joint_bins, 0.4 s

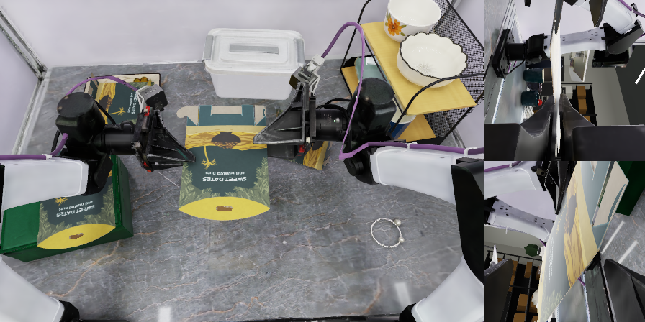R joints 16 104 50 53 -72 72, 310 -38 222, 4 100 1, 30 0 -96, 84. L joints -8 101 43 54 82 -86, 287 91 209, 0 -100 -1, 2 -1 100, 2. Camera -2 -8 707, 49 1 -87, 0 -100 -1

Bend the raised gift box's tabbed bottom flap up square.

126 138 150 119 123 85 254 129 128 128 129 127 127 0
